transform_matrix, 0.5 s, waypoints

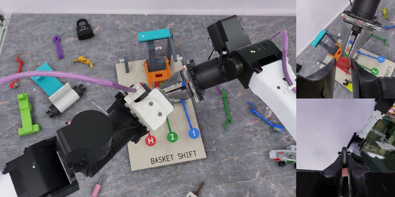R 276 -6 309, -16 90 -41, -82 -36 -45, 7. L 248 5 352, 74 -64 -20, -67 -67 -33, 23. Camera 5 6 868, 42 1 -91, 0 -100 -1
right matrix: 0.555 -0.816 -0.164 0.276 -0.261 -0.358 0.897 -0.006 -0.790 -0.455 -0.411 0.309; gripper: 0.007
left matrix: -0.078 -0.665 0.742 0.248 -0.383 -0.667 -0.639 0.005 0.920 -0.335 -0.203 0.352; gripper: 0.023

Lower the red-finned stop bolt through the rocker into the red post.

right matrix: 0.558 -0.814 -0.164 0.276 -0.260 -0.359 0.896 -0.007 -0.788 -0.457 -0.412 0.309; gripper: 0.022
left matrix: -0.075 -0.661 0.747 0.248 -0.384 -0.672 -0.633 0.005 0.920 -0.334 -0.203 0.351; gripper: 0.000
